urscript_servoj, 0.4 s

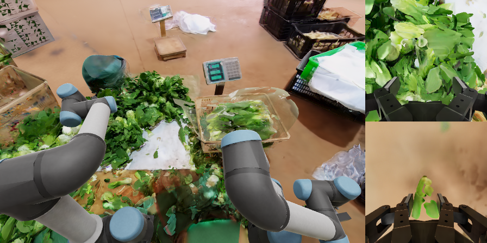R joints -271 -120 156 -127 -95 77, 112 -510 73, -8 -2 -100, -21 98 0, 38. L joints -159 -81 103 -116 -100 66, 482 577 228, 13 -13 -98, -72 -69 0, 85. Camera -110 67 987, 64 4 -77, 6 -100 -1
servoj([-4.7215, -2.1012, 2.7179, -2.2081, -1.6536, 1.3455]) # right
rq_move(140) # right
servoj([-2.7833, -1.4162, 1.7920, -2.0256, -1.7456, 1.1565]) # left
rq_move(0) # left

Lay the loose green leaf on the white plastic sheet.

servoj([-4.4405, -2.0635, 2.5477, -2.0598, -1.6676, 1.4428]) # right
rq_move(254) # right
